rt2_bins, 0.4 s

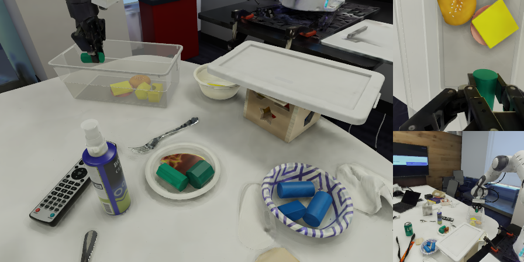R 591 -288 101, -3 1 -100, 80 61 -1, 27. Camera 844 420 405, -51 -57 -65, -74 67 0

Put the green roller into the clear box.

0 128 128 106 129 128 127 255
